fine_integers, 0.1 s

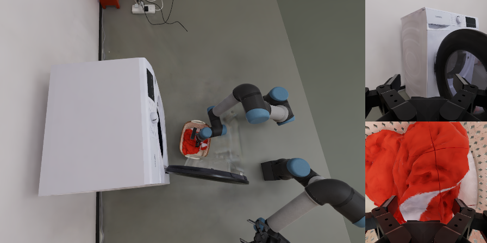R 565 -64 66, 12 -5 -99, -40 -92 0, 85. L 453 515 616, 83 -56 -3, -56 -83 0, 85. Camera 728 265 1712, -3 -29 -96, -99 11 0
56521,-6439,6552,30416,-6261,2003,8495,45281,51471,61645,19177,-5847,18575,8493

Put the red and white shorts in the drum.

56683,-6364,6501,30415,-6261,2024,4500,45287,51460,61643,19182,-5831,18556,8493
